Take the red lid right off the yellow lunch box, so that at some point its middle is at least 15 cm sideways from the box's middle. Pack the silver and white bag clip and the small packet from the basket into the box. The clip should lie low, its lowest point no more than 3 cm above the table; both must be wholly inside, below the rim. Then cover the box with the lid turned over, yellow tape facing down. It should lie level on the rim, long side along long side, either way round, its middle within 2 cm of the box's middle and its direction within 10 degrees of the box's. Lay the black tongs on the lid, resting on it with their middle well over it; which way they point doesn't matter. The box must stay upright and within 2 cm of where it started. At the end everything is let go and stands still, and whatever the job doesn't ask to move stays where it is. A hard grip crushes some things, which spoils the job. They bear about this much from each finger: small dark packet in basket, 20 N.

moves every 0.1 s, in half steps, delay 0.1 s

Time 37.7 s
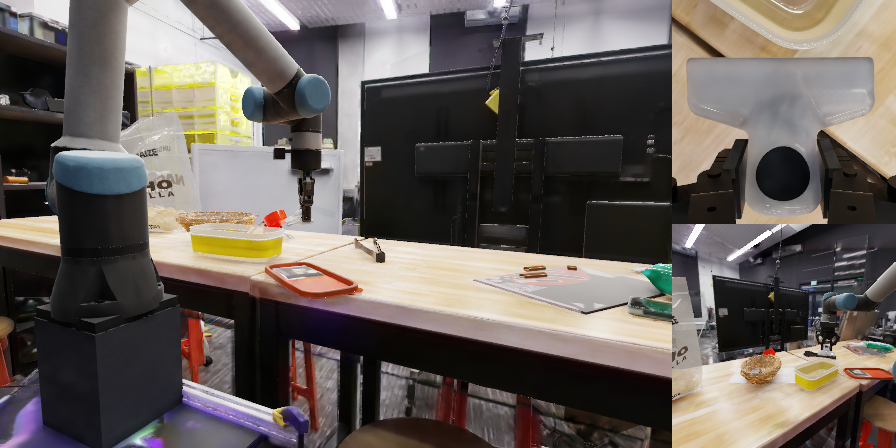C507 R478528497499600500475500597031

R327494503500350500490
R337512502500360500490
R369548500500388500490
R401578501500414500490
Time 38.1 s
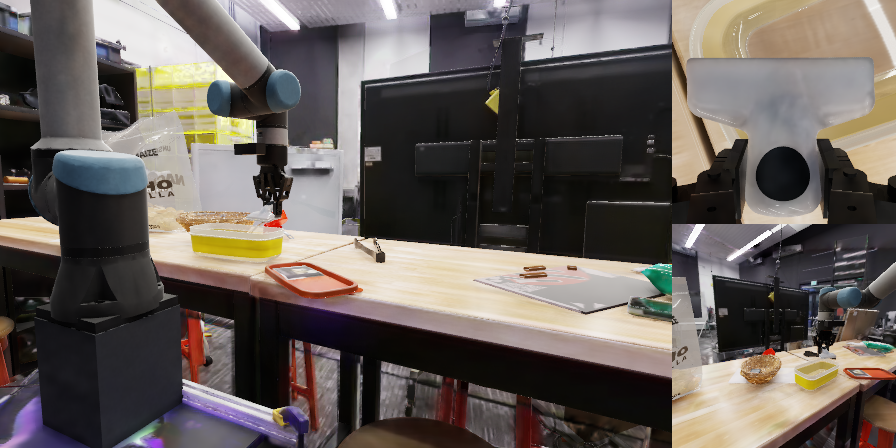C507 R457527498499600500423500564031

R436602498500446500490
R462618499500468500490
R480608499500484500490
R489594499500492500490
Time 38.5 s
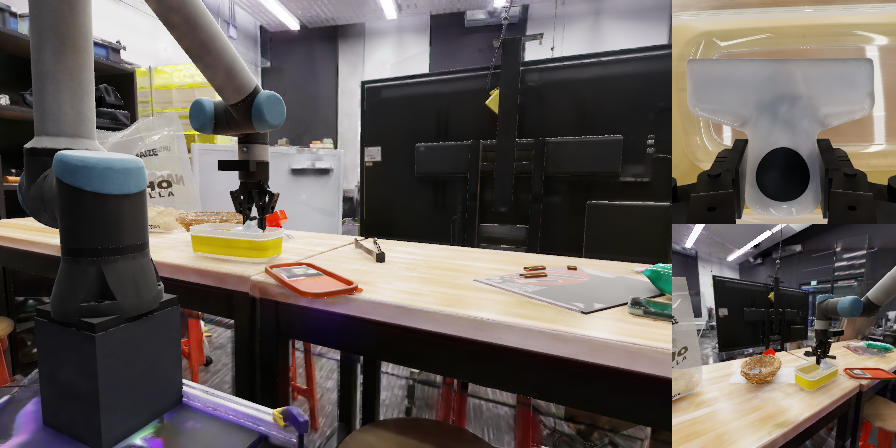C507 R448538498499600500409500541031

R496568498
R498548499
R498530499
R498518499
